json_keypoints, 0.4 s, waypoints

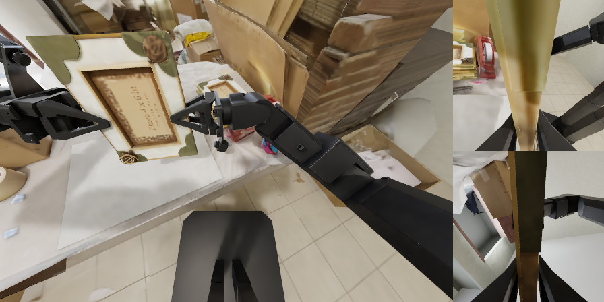R 414 123 243, -15 99 0, -93 -14 34, 20. L 396 259 250, 5 -97 -25, -93 -14 34, 20. Base. Camera 217 24 438, 50 -1 -86, 0 -100 2
{"right": {"points": [432.4, 4.4, 242.9, 432.5, 125.9, 236.3, 395.5, 120.2, 249.9]}, "left": {"points": [389.3, 374.9, 280.0, 377.0, 256.3, 256.3, 414.0, 261.8, 242.9]}, "base": [0.0, 0.0, 0.000]}

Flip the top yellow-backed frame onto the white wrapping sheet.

{"right": {"points": [432.3, 4.7, 242.7, 426.1, 125.1, 238.5, 402.0, 121.4, 247.3]}, "left": {"points": [389.4, 375.1, 279.9, 381.8, 257.1, 254.5, 409.4, 261.2, 244.5]}}
